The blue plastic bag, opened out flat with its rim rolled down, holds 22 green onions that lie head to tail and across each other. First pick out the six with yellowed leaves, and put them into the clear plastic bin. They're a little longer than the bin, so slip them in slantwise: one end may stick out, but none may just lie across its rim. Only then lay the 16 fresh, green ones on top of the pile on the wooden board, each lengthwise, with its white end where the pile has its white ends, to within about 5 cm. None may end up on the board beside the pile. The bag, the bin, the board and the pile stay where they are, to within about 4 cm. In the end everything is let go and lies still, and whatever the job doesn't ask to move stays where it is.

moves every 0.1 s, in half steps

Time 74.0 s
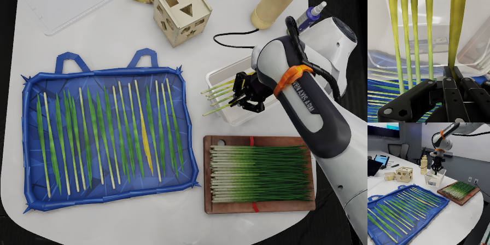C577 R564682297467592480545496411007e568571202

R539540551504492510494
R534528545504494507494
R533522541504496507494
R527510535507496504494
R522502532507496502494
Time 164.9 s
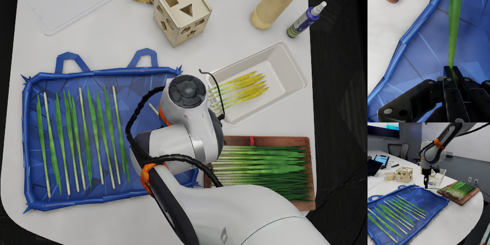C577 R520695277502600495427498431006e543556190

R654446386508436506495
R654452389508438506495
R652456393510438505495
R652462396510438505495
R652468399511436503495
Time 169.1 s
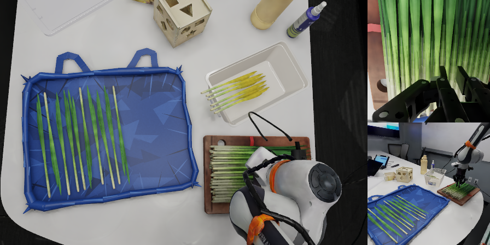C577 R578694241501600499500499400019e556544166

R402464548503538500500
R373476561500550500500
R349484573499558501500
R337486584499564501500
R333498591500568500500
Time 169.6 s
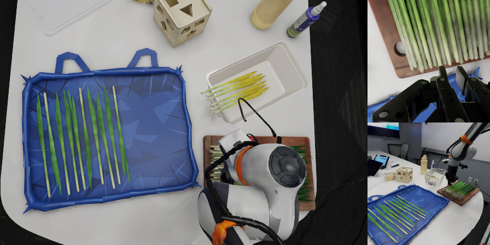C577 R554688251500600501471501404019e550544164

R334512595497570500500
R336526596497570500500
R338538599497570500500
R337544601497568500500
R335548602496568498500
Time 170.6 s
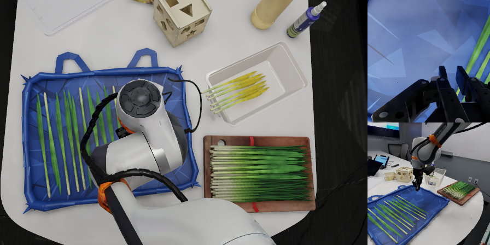C577 R490691279498600500410498456019e534558190

R365566596499560496500
R403586577499546496500
R433606563497536494500
R469608546497524494500
R490604534499516496500
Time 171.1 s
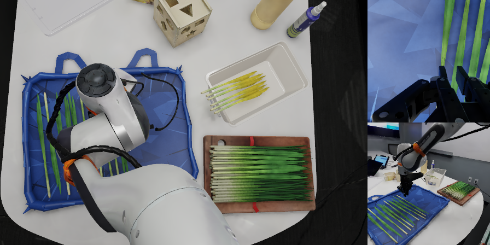C577 R474702287499600499403498476019e524571200

R501576527499510496500
R502552523500508497500
R498534521503506497500
R499526517503506497500
R500526514503506497500
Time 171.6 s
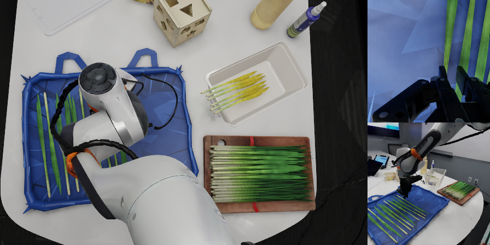C577 R474706289499600498402499478019e523576203

R501528510503506497500
R501528510
R500522508
R497514508
R498504507
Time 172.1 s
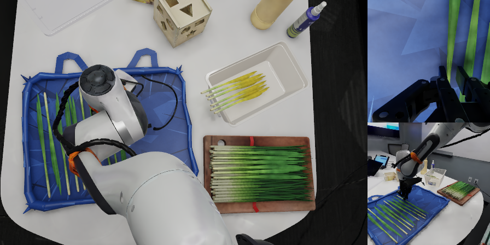C577 R474710290500600499402500480019e522578205

R498498504
R500494500
R501494499
R502496496
R502496496
R502496496
R502496496
R504496496
R504496496
R504496496
R502496496
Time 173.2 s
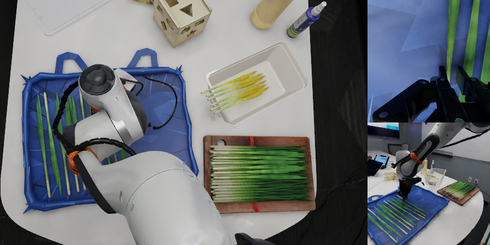C577 R474710291500600500402500480019e522579205

R503498494
R502498493
R502500493
R502500493
hold
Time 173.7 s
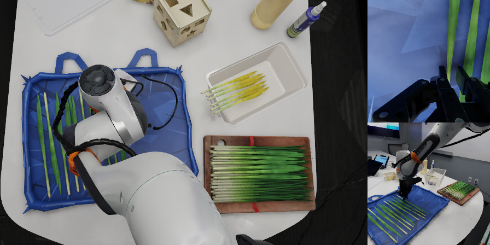C577 R474710291500600500402500480019e522578205

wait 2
R498504504
R497510508
R498516507
R498522507
R498524507
R498528507
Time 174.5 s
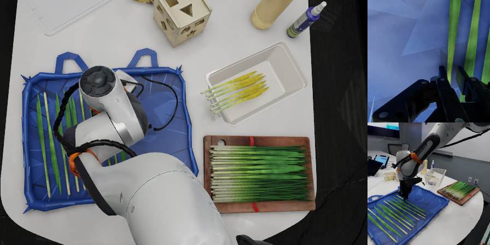C577 R474711290501600499402500480019e522578204

R497528508
R497528508
R497526508
R497522508
R497520511
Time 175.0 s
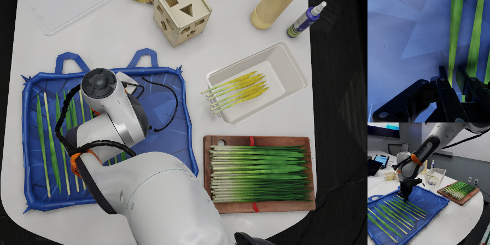C577 R474713290500600499402500480019e522579205

R497516511
R497516511
R497514511
R495514510
R495514510
R495510510
R495506510
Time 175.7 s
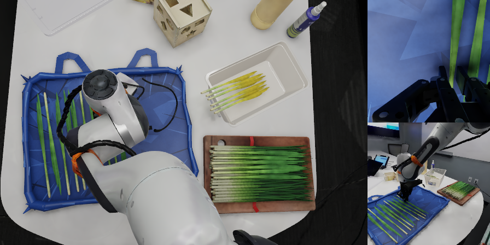C577 R474714290500600499402500480019e522580206

R497504508
R497504506
R500500500
R500500500
hold
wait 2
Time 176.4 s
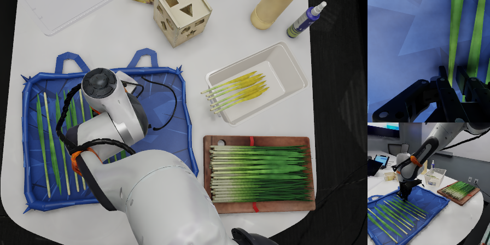C577 R474714291500600500402500480019e521581206

R501500499500500500481
R501500499500500500481
R503500497500500500484
R502500496500500500494
R500500497500500500495
R500500497500500500495
hold
R500500497
hold
R500500497
hold
R500500497
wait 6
R500488497
R500478497
R504450493
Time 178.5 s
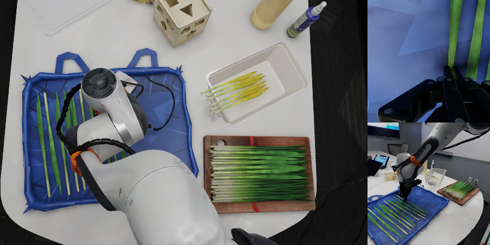C577 R473714291500600500402500480006e522580205

R510420493500498500495
R537402481500488500495
R565394464497480500495
R610406439496464498495
R643422418493454498495
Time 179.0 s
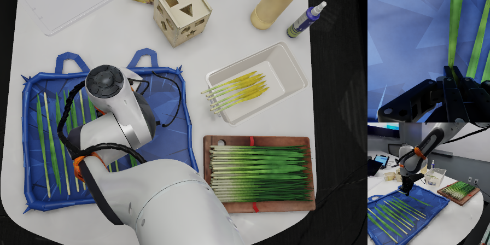C577 R481703289500600502405501470006e526571200

R662434403494446500495
R666442396496442501495
R663444396500440503495
R660446396500438503495
R656448398501438504495
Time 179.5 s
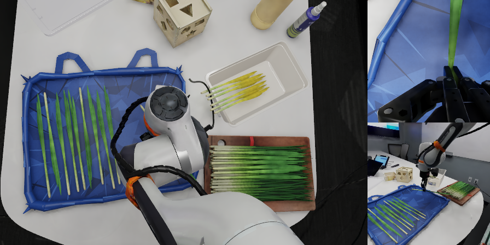C577 R512697274502600498422500438006e540556189

R653450400503438503495
R653452403504438504495
R652456405504438504495
R650458409504438504495
R651460413504438504495
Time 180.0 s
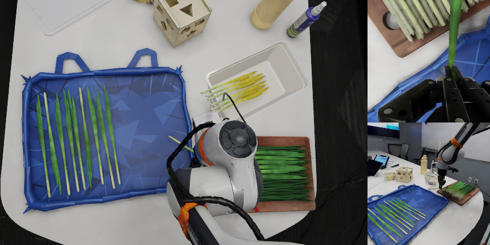C577 R541693257501600496451497413006e549547175

R651464416506438503495
R654468419506440503495
R650472423507442502495
R645474427507442502495
R621490442507450502495
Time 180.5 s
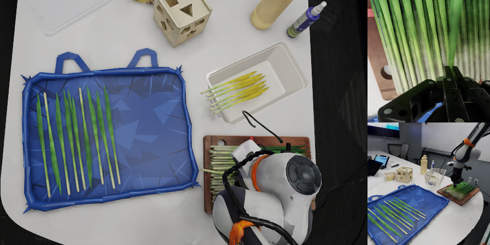C577 R570692240501600496486496401006e553543164

R598504455507458502495
R562526475507472502495
R536542491507482502495
R517546506506490500495
R509544513504494502495
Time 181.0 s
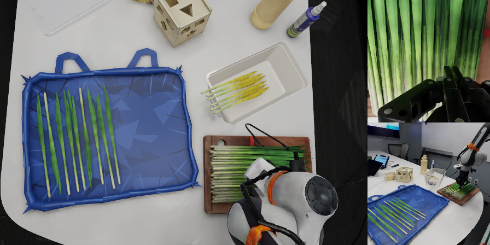C577 R580699233501600498501498400006e556544165

R511528517
R511512520
R511498523
R510490526
R510488526
